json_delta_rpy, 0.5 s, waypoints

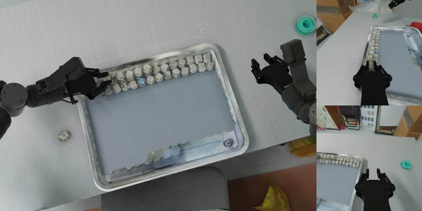R 449 -274 151, 77 27 -57, 33 -94 -1, 29. L 453 142 81, 30 -82 -49, -94 -34 -1, 18. Camera 127 22 1134, 22 -2 -98, -8 -100 0

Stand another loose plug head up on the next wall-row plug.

{"right": {"position": {"x": 0.2, "y": 0.1, "z": 0.1}, "rotation": {"roll": 0.0, "pitch": -0.1, "yaw": 0.1}}, "left": {"position": {"x": 5.8, "y": -3.5, "z": -5.2}, "rotation": {"roll": -1.3, "pitch": -0.5, "yaw": 1.0}, "grip": 0.00}}
